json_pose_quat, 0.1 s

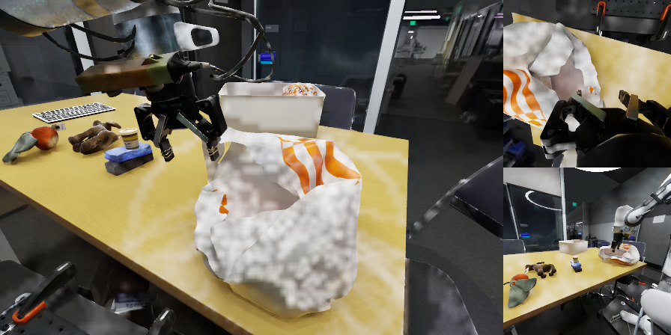R 376 -45 146, 10 -15 -98, -14 98 -16, 83. Camera 52 -302 336, 81 36 -46, 41 -91 1
{"arm": {"position": [0.376, -0.045, 0.146], "rotation": [0.045, -0.076, 0.993, -0.079], "gripper": 0.083}}

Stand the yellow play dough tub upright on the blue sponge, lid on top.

{"arm": {"position": [0.371, -0.061, 0.121], "rotation": [0.008, -0.081, 0.992, -0.094]}}
